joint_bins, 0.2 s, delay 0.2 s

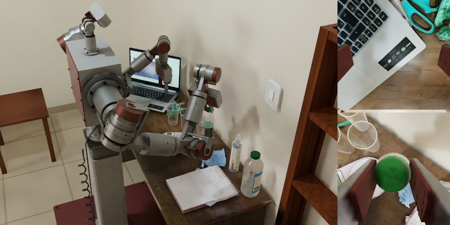R joints 152 -99 -116 -80 25 112 5, 531 -38 257, 35 24 -90, 58 -82 1, 29. L joints -115 -88 104 -107 -11 132 -19, 468 424 140, -2 0 -100, 0 -100 0, 84. Camera -251 -1454 1335, 31 77 -56, 93 -37 0

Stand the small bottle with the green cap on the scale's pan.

123 119 121 123 122 131 137 65 128 128 128 128 128 128 128 255
